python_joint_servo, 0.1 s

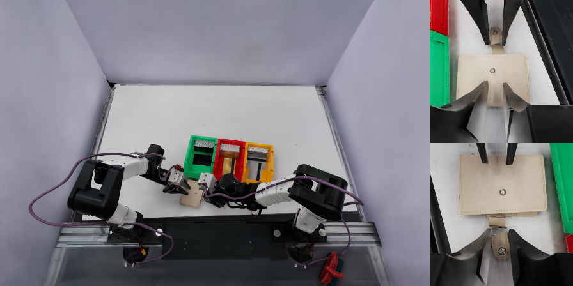R joints 64 94 29 28 -8 -6, 138 38 22, 21 78 -59, 96 -27 0, 21. L joints -15 87 33 -35 65 89, 157 121 53, -23 -88 -43, -97 25 0, 18. Camera -169 17 957, 52 -1 -86, 0 -100 1
right.servo_j([1.123, 1.646, 0.503, 0.493, -0.138, -0.098])
right.gripper.move(0.021)
left.servo_j([-0.255, 1.512, 0.570, -0.617, 1.141, 1.555])
left.gripper.move(0.018)

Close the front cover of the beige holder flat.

right.servo_j([1.122, 1.646, 0.503, 0.492, -0.140, -0.100])
right.gripper.move(0.038)
left.servo_j([-0.235, 1.572, 0.576, -0.607, 1.136, 1.598])
left.gripper.move(0.019)
